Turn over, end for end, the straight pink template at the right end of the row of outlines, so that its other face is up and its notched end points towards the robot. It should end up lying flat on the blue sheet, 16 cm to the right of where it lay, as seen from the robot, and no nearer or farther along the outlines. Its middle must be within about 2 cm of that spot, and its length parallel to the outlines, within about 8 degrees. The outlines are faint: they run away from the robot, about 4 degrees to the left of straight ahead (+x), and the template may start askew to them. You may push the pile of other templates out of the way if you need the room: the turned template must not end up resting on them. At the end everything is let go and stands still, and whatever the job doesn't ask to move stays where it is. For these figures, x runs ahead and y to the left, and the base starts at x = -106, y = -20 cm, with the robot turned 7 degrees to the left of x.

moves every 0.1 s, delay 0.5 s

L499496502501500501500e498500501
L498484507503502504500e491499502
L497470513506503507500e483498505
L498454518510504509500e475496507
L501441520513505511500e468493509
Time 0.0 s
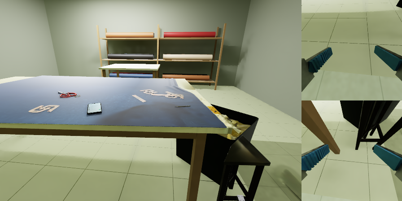C519 R607682380499566575600501500092e615642253 L398698360498568573600502501092e394646234 E500519

L506430519516506512500e463490512
L513422514519507512500e459487514
L521418506520508511500e457483515
L529417497521509508500e457480516
L533418488521510505500e458476516
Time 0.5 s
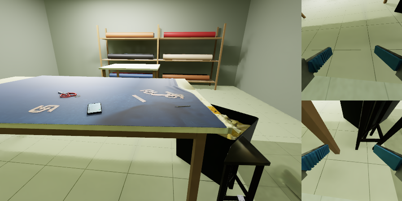C519 R607682380499566575600501500092e615642253 L397683366494560580599512498092e386644237 E500519

L536423478520511502500e460473515
L536429470519512499500e462471514
L533437464517512497500e465470512
L529445462513512496500e469470511
L523453463510512495500e474471509
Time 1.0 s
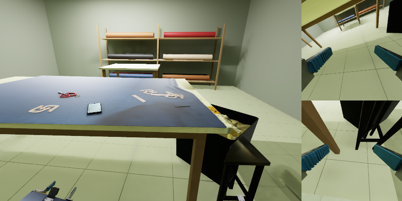C519 R607683380499566575600501500092e615642253 L407640370498527596595530494092e365636244 E500519

L518461466508510494500e478474507
L513470472506508494500e484479506
L509479479504506495500e488484503
L505489487502504498500e493490501
L502496495e497496500
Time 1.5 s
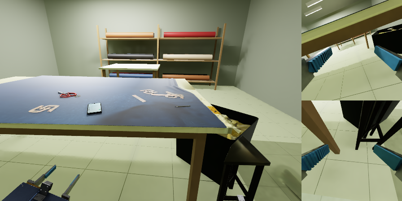C519 R607683380499566575600501500092e615642253 L424606354518496598594529484092e348621251 E500519

L502500498
L502501498
L501501498
hold
hold
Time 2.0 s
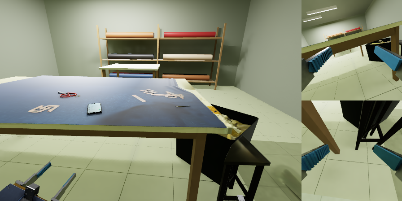C519 R607683380499566575600501500092e615642253 L428593344528485595594523476092e341613253 E500519

hold
R497498501501500500500e499501499
R489493502504500502500e495502495
R477486502508500504500e490504489
R465477502512500507500e485505483
R454468501516500509500e480505479
R444458497518499512500e476505474
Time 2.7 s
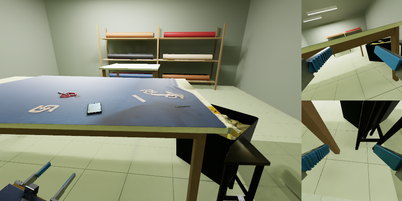C519 R607682380499566575600501500092e614642253 L428593343528485595594523476092e340612253 E500519

R436447490520497515500e473504470
R431437482521495518500e471502466
R429428474522493519500e469499464
R429420466522492521500e467496463
R432415457521490522500e466492463
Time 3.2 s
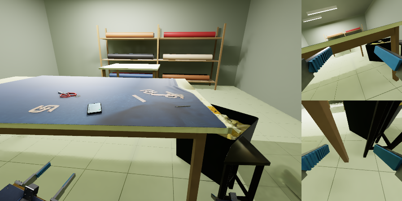C519 R590670381493548587599514501092e607644245 L428593343528485595594523476092e340612253 E500519

R438412451519488521500e467489463
R446414447518487520500e468486465
R454418445516487520500e469483467
R462425446513487519500e471482470
R468434449511487515500e470480473
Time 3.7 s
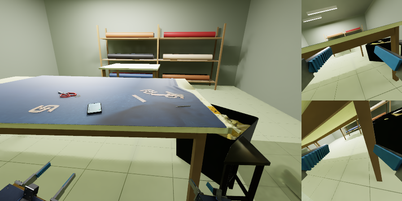C519 R553632368472505596586545523092e592643227 L428593343528485595594523476092e340612253 E500519

R468440450511487510500e471479475
R476453459508490507500e478481481
R484466469505492506500e484485486
R489476478503494504500e488489491
R494487488502496502500e493494495
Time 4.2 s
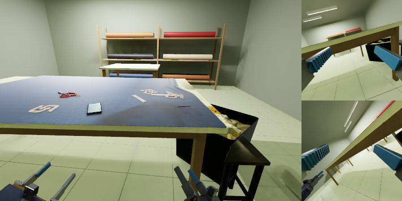C519 R529588340457464583557560556092e577636211 L428593343528485595594523476092e340612253 E500519

R498496496e497498499
hold
hold
hold
hold
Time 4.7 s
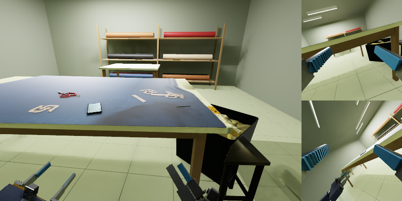C519 R519568323449450570540559570092e568628202 L428593343528485595594523476092e340612253 E500519

R499500505498501496460 L506498500497502499466
R499500510497501493460 L511496499493504499466
R500500512498501490460e540509526 L512495498491505499483
R500498513497501491460e542501527 L512492497491505499500
R500498512498502490460 L512492496491504499500
R499498512498501490475 L512493495492505498500
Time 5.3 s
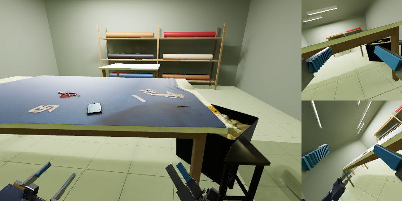C519 R519568323448451570539560570083e568628203 L429593343528486595594523475083e340611253 E500519

R500498508499500494494e523484510 L507494496493502500500
R500498508499500495500e521483509 L506494496493502501500
R499501511497500492500 L510494494491504499500
R500498512497500491500 L511493493491504499500
R500498512497500491500e498476508 L510492492490504499500
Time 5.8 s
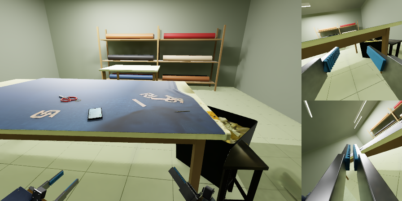C519 R515577329443464574550557566003e577637212 L433600344538498593592516463059e336611257 E500519

R499498512497500491500e502478510 L510493492492505498500
R499497507499500494500 L505494495494501501500
R500497507499500495500 L505494494493501501500
R500499510497500493500 L508493491491503499500
R500498512497500492500 L509492490491503499500
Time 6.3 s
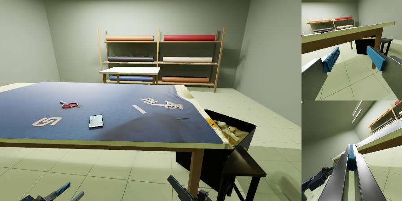C519 R517589335439475575556553564000e581637216 L439609341544510589589508456059e339610255 E500519

R500498512498499492500e507478513 L508492490491503500500
R500498511498499492500e510479514 L507492489491503500500
R500498511498499492500 L506493489492503499500
R500498506499500495500 L504494493494501501500
R500498506498500495500 L504494493494501501500
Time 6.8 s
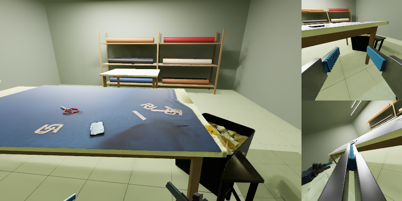C519 R516605340437486576563547561000e582642219 L442622338549521585586501450059e337614254 E500519

R500500509497499494500 L506493490492502500500
R500498511498499493500e509477514 L506492489492502500500
R500498510498499493500e509477514 L505492489492502500500
R500498510498498492500 L505492488492502500500
R500498510498498493500 L504492488492502500500
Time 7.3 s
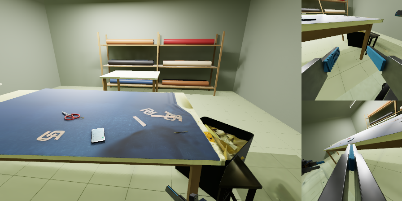C519 R515618346434497575568541561000e585644225 L445632333553531579584494446059e338615252 E500519

R501497510498499493500 L504492488492502500500
R500498509498499493500 L504491488492502500500
R500498509498499494500 L504492487493501500500
R500498509498498494500 L503492487493501500500
R500498509499498494500 L503492488493502500500
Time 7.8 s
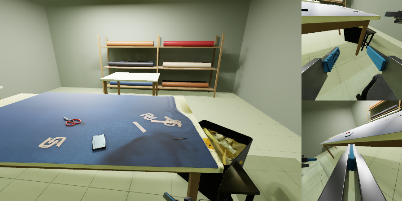C519 R512632349433508573571536561000e586646229 L445643326556542572582486444059e336618249 E500519

R501497509499499494500 L502492488493502500500
R500498509498499494500 L502492488493501500500
R500498509498498494500 L504491492493500501500
R500498510498498493500 L505491497493500502500
R500498511498497492500 L507491502491498504500
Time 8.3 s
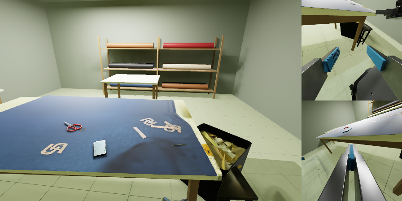C519 R515642354433519572573530561000e589645236 L450650320559550563580477444059e338617249 E500519

R500497511497497492500 L508491507489497505500e532504510
R501497513497497492500 L509490507488496505500
R501498513498497492500 L509489508488495506500
R500499514498497491500 L509489507487495507500
R500498513497497491500e501482526 L508489506487495507500e545502534
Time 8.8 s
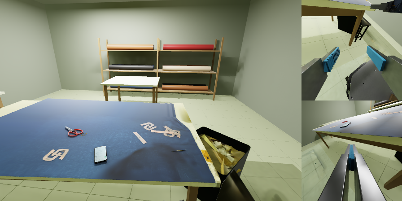C519 R513656358434530569575523562000e589647241 L450660315558560555579472446059e340623250 E500519

R500497509499498495500e504485516 L505493504492497504500e531499514
R500494507499498496500 L504492503493497504500
R501497508498497494500 L503494503491496505500
R500496509498497494500 L504493504492496505500e539504517
R500496508498498495500 L504494503492496505500e545506511
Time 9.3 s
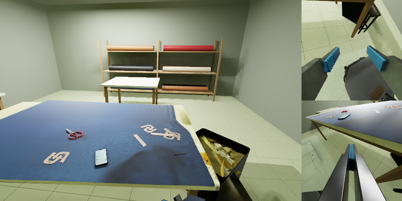C519 R514660368435544562573515567000e592642258 L455660321545578544588471461059e362632264 E500519

R500496507498498495500e510490521 L504494501492496505500
R500496507499498495500e513489522 L503493503493496505500
R502497506499498496500 L502495503494497504500e532498509
R501496506498497494500 L503493502491495507500e541494513
R501494507497496492500 L504492501487492510500
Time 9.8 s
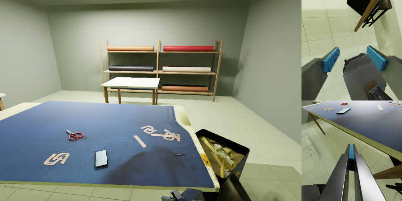C520 R516666370437552558572510569000e595644266 L458665321535587534592474472059e382640273 E500519

R500491506497495492500e507479529 L503489502487493511500
R500491504497495492500e508478529 L502489501487493511500
R502491504497496492500 L502489501488492511500
R501490502497495492500 L502490500488492512500
R500494501498497496500 L501494500493496507500e509481516
